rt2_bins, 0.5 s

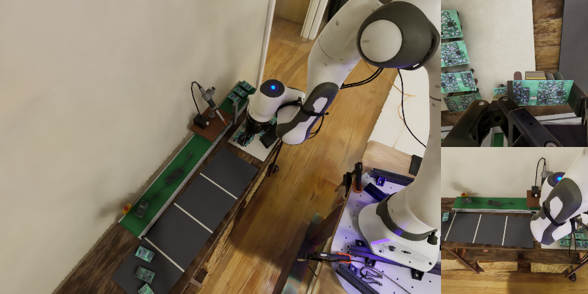R 522 -115 91, 17 -2 -99, 17 98 1, 61. Camera 311 430 993, 27 -43 -86, -85 -53 0

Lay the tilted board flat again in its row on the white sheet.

0 130 106 106 128 128 138 193
